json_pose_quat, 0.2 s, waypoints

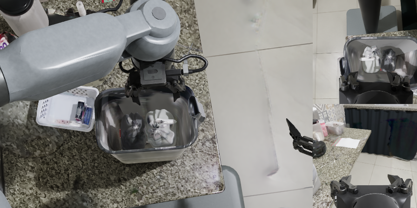R 310 -328 243, 81 22 -54, 27 -96 2, 89. L 366 -2 310, -20 -3 -98, 4 100 -4, 73. Camera 115 33 1337, 23 -3 -97, -14 -99 0
{"right": {"position": [0.310, -0.328, 0.243], "rotation": [0.059, -0.870, -0.126, -0.474], "gripper": 0.089}, "left": {"position": [0.366, -0.002, 0.310], "rotation": [0.101, -0.024, -0.994, 0.019], "gripper": 0.073}}

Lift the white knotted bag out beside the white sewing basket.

{"left": {"position": [0.349, 0.000, 0.244], "rotation": [0.105, -0.033, -0.994, 0.020], "gripper": 0.071}}
